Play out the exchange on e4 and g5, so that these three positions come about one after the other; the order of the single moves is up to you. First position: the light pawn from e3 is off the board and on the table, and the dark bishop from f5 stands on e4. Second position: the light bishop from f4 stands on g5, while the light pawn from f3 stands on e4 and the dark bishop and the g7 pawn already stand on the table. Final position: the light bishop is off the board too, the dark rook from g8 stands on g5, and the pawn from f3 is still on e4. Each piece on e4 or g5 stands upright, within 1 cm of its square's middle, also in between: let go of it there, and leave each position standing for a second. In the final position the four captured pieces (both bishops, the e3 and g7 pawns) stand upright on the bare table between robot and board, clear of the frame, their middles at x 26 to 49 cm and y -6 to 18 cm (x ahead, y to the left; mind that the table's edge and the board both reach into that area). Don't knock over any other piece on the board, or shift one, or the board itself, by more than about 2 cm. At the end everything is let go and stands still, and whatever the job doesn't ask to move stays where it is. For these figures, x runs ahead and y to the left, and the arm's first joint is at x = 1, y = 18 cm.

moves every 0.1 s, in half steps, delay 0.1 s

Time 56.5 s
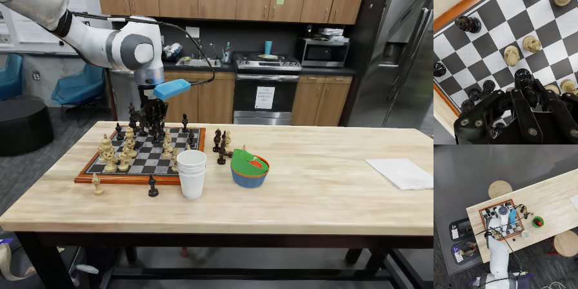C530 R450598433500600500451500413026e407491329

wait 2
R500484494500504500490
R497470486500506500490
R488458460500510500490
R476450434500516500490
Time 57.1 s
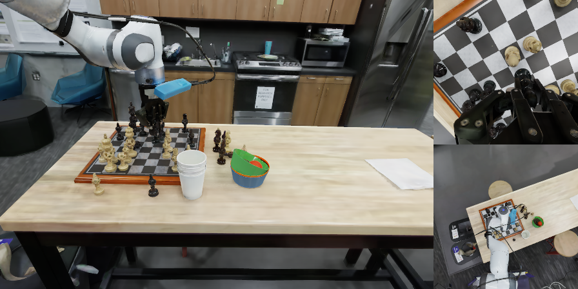C530 R451597433500600500451499413026e407491329

R474454429500516500490
R467464410500518500490
R464474396501518497490
R462482384501520497490
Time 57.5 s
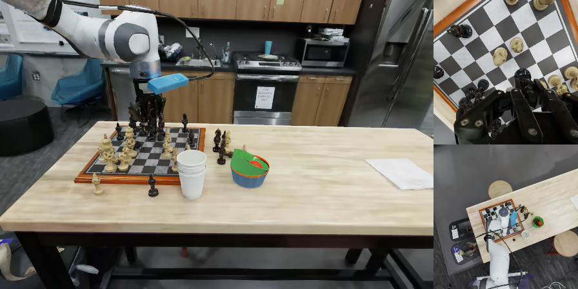C530 R448591427499600499446499416026e405487322

R468486405501516497490
R468490405503516497490
R467494403505516496490
R466498393505518496490
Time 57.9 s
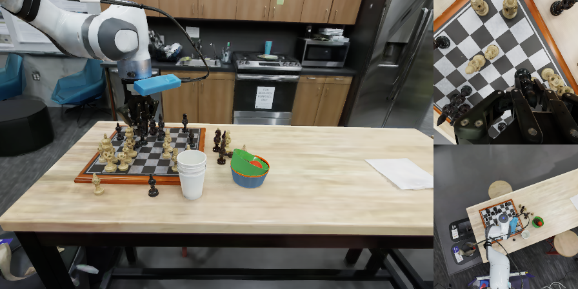C530 R444589415499600497440497420026e401483312

R473500414506514498490
R472504410506516498490
R471510408508516497490
R468516399507518495490
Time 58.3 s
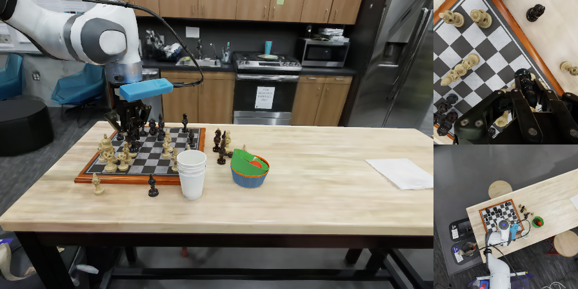C530 R441589403498600497436497423026e398481302

R473512418507514495490
R473522418507514495490
R471534419508516497490
R472546417506516498490
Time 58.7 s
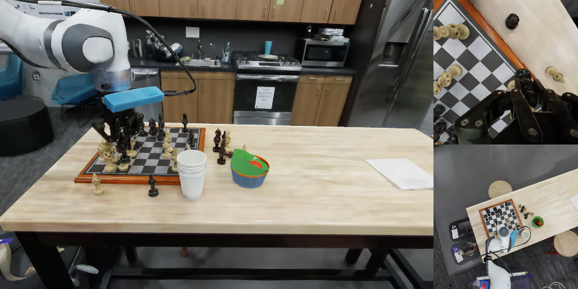C530 R437592393499600497432497427026e395480293

R476556428506516498490
R482558445507514495490
R488554460507514495490
R489548470505512496490
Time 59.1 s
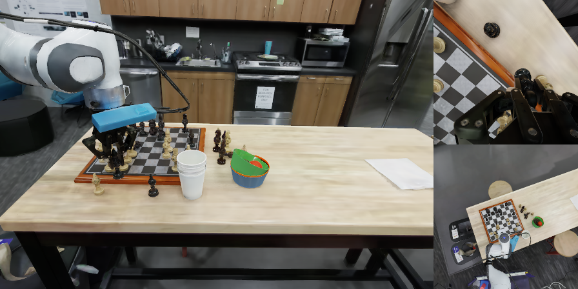C530 R435600384498600497428497431026e393479289

R491540476505510496490
R495534481505510496490
R497524486506508498490
R498522490506508498490
